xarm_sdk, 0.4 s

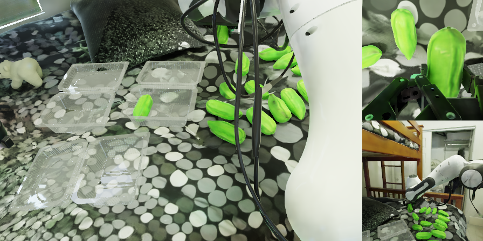R 803 230 157, 37 -5 -93, 13 99 0, 47. Camera -250 176 724, 72 16 -67, 13 -99 -10
arm.set_servo_cartesian([802.6, 229.8, 157.2, 180.0, 21.9, 172.3])
arm.set_gripper_position(457)

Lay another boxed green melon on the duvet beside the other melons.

arm.set_servo_cartesian([817.8, 227.1, 85.6, 180.0, 22.6, 172.0])
arm.set_gripper_position(65)
